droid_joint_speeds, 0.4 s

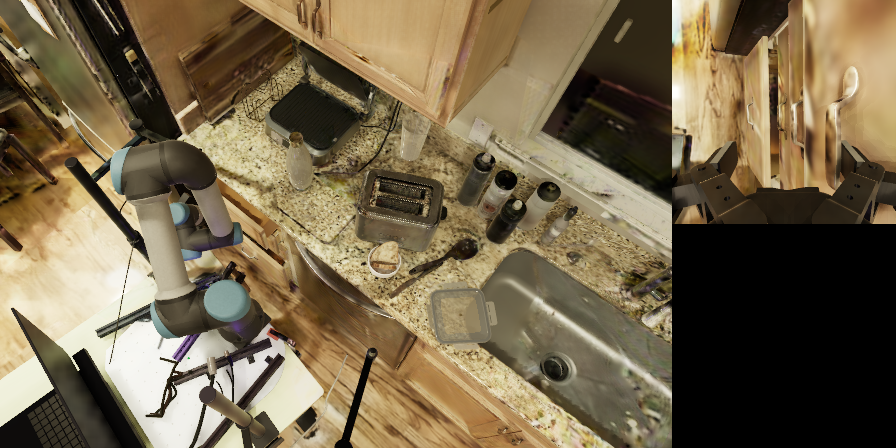R joints -127 -40 136 -210 -102 -42, 219 431 -143, 41 19 -89, 91 0 42, 85. Camera -110 -497 1435, 35 30 -89, 65 -76 0

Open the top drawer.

[-0.07, -0.11, 0.12, -0.07, 0.16, -0.04, 0.00]
